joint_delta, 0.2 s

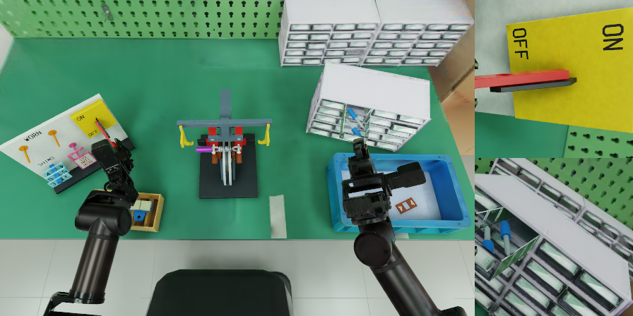R joints 4 -44 15 -118 -92 -19 -47, 538 -353 244, 92 -20 -35, -40 -52 -75, 20. L joints -5 22 -6 -92 35 21 37, 584 394 123, 84 43 -33, 45 -89 0, 24. Camera 138 -19 990, 43 1 -90, 2 -100 0

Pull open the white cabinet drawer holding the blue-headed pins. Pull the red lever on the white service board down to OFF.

R417388496513375677433502 L500500500500500500500492
